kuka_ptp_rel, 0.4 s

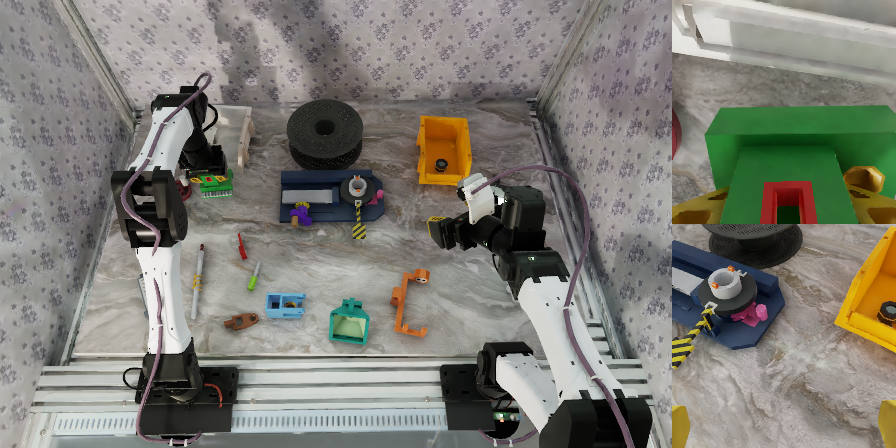R joints 1 52 36 -19 -25 -16, 293 -229 188, 74 42 -53, 49 -87 -1, 80. L joints -1 137 125 -76 1 -4, 472 307 67, 3 -1 -100, 9 -100 1, 34. Camera -161 -6 947, 49 1 -87, -1 -100 -1

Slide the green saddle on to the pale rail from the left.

R: GRIP(80.3)
L: PTP_REL {A1 -5.77, A2 -3.50, A3 -5.46, A4 2.40, A5 -0.23, A6 -3.11}
L: GRIP(21.4)
